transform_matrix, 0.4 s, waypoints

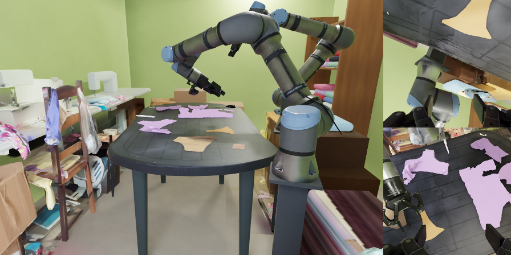R 370 -355 426, 48 2 -88, 3 -100 -1, 88. L 387 -211 211, -74 -38 -55, 58 -77 -25, 64. Camera 71 1158 387, 33 -91 -26, -94 -34 0
right matrix: 0.877 0.026 0.479 0.370 0.017 -1.000 0.024 -0.355 0.480 -0.013 -0.877 0.426; gripper: 0.088
left matrix: 0.332 0.581 -0.743 0.387 0.511 -0.773 -0.376 -0.211 -0.793 -0.255 -0.554 0.211; gripper: 0.064

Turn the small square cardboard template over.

left matrix: 0.353 0.577 -0.737 0.312 0.839 -0.544 -0.024 -0.158 -0.415 -0.609 -0.676 0.135
